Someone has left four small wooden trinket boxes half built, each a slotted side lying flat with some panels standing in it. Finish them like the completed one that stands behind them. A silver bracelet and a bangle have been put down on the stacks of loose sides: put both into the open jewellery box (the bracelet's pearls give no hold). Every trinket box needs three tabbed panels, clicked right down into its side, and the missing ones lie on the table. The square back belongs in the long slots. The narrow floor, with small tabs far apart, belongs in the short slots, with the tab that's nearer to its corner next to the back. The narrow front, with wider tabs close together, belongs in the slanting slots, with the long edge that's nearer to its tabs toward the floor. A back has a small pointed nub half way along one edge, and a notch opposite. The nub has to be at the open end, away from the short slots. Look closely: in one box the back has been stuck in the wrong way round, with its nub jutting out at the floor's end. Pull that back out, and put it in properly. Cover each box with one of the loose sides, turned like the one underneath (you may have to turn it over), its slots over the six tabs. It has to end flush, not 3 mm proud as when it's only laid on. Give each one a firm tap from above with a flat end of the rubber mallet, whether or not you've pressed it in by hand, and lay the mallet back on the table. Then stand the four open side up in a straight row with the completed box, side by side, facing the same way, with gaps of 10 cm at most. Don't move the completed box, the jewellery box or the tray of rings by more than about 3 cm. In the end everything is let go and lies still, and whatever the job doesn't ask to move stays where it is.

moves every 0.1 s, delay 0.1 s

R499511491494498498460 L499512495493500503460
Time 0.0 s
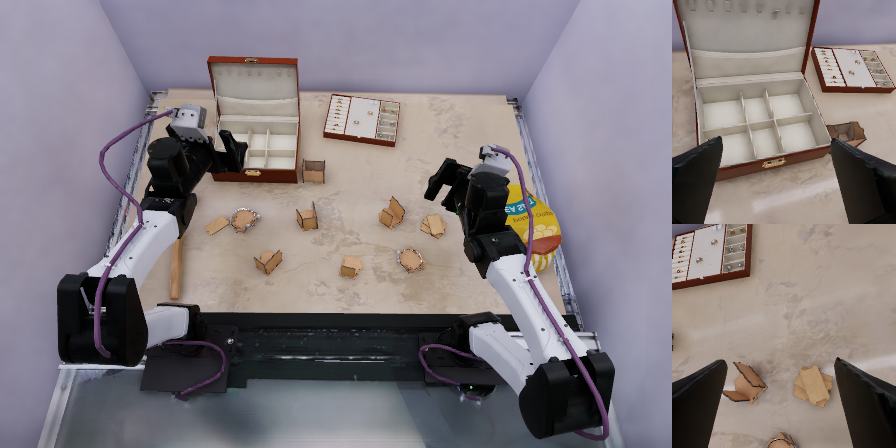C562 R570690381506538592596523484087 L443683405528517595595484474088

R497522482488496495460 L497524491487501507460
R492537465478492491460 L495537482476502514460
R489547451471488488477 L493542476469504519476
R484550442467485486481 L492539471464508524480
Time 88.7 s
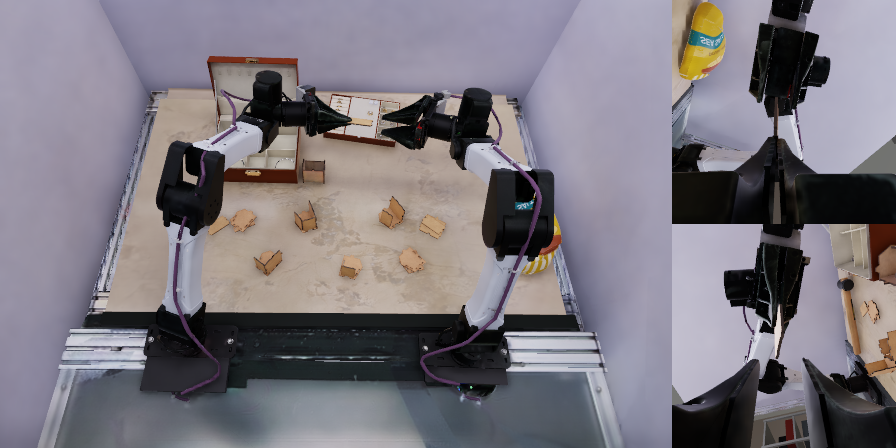C562 R531681414409514539504597476034 L515683416598514513507410543002

R497500499491500504500
R496500499490501504500
R497501499490501504500
R497502499490501504500
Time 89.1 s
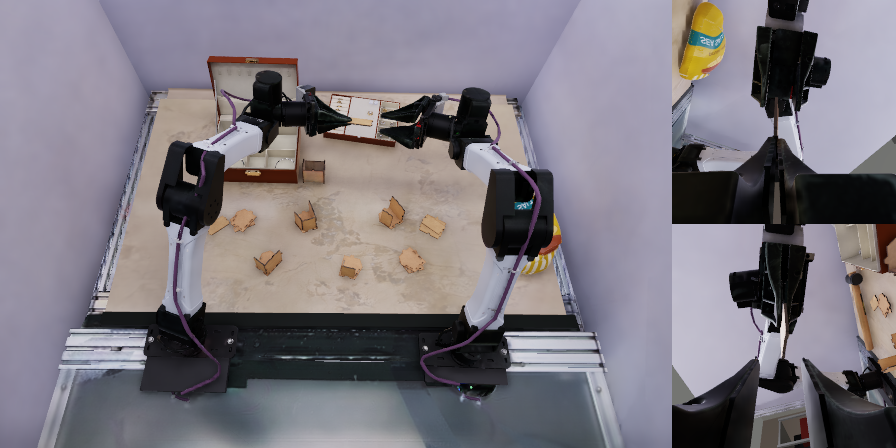C562 R530680414409513538501595469034 L515683416598514513507410543002

R497503499489501504500
R496504499490501503500
R494506500490502503500
R490507501493502502500
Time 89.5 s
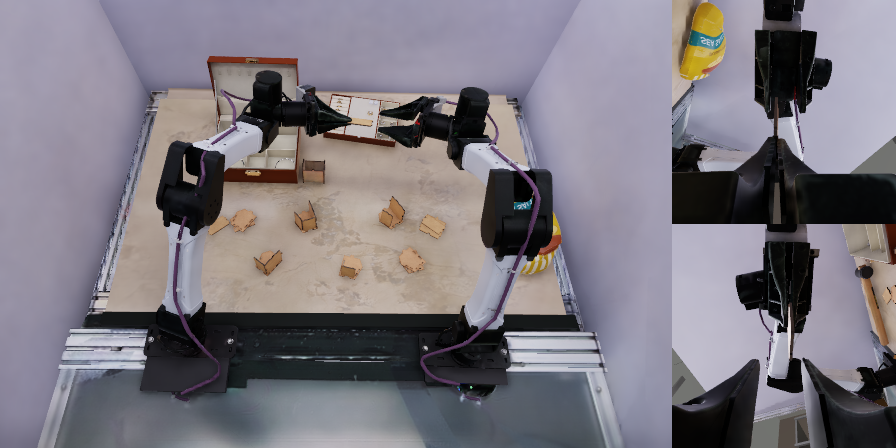C562 R529678414408513538497592462034 L515683416598514513507410543002

R486508502495502501500
R485509501496501500500
R485511501497500500500
R489511501497500500500
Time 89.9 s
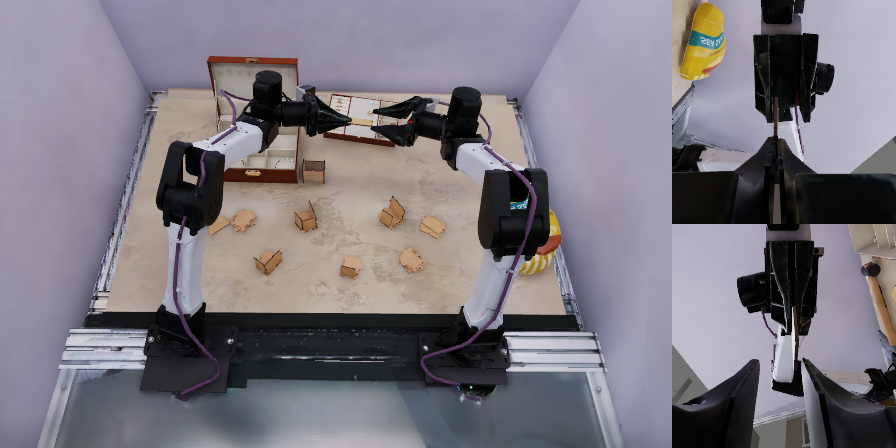C562 R525678414408512538496591460034 L515683416598514513507410542002

R492510501
R496508501
R499506501
R500507501
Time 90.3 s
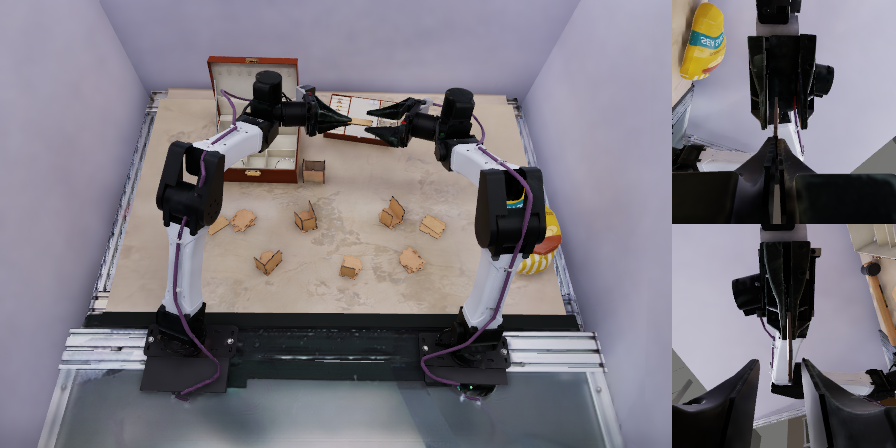C562 R522679414408513537496591459034 L515683415598514513507410543002

R501507501
R501507501
R501507500
R500507500
R500506500
R500505499
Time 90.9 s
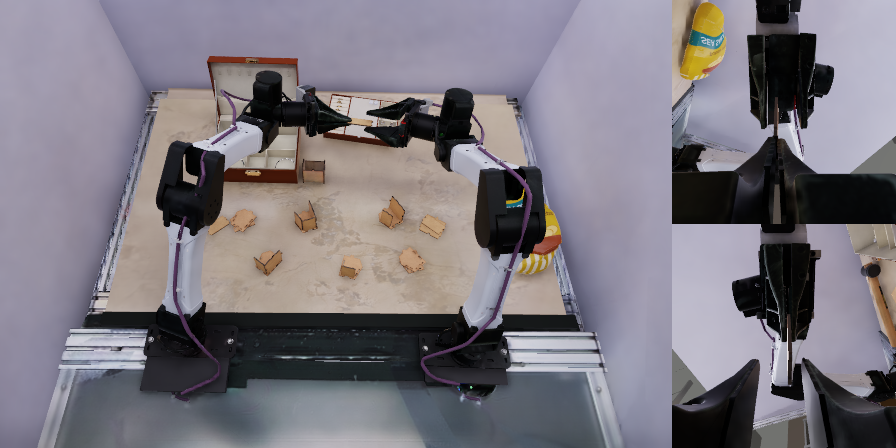C562 R522679414408513538496591459034 L515683415598514513507410543002

R500505499
R500503499
R500502499
hold
